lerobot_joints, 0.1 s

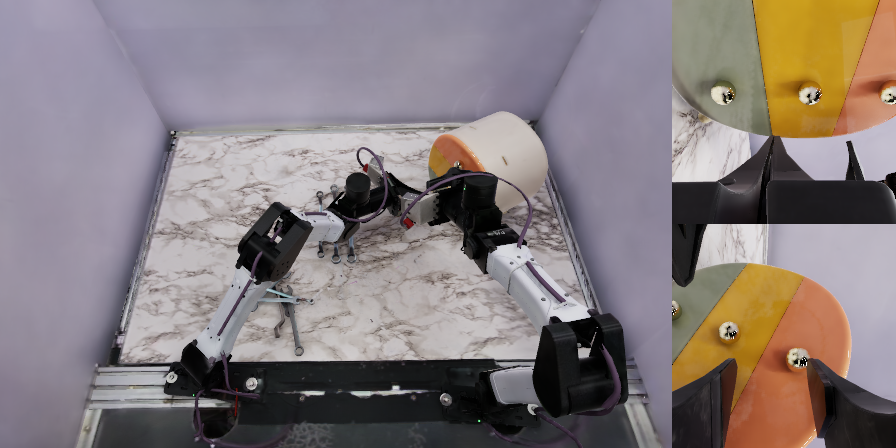R joints 15 80 53 2 -5 -92, 432 -206 208, 84 33 -43, 41 14 90, 53. L joints -36 145 94 49 26 -89, 464 -163 108, 46 -89 -2, -1 -3 100, 0. Camera -150 -16 954, 52 7 -85, 9 -100 -3
{"right_j1.pos": 14.9, "right_j2.pos": 79.6, "right_j3.pos": 52.6, "right_j4.pos": 1.8, "right_j5.pos": -5.5, "right_j6.pos": -91.9, "right_grip.pos": 59, "left_j1.pos": -35.7, "left_j2.pos": 144.7, "left_j3.pos": 94.4, "left_j4.pos": 49.1, "left_j5.pos": 26.2, "left_j6.pos": -88.7, "left_grip.pos": 0}

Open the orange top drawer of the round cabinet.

{"right_j1.pos": 13.8, "right_j2.pos": 80.3, "right_j3.pos": 55.4, "right_j4.pos": -0.1, "right_j5.pos": -7.3, "right_j6.pos": -99.2, "right_grip.pos": 57, "left_j1.pos": -37.0, "left_j2.pos": 150.9, "left_j3.pos": 106.4, "left_j4.pos": 44.1, "left_j5.pos": 23.9, "left_j6.pos": -91.0, "left_grip.pos": 0}
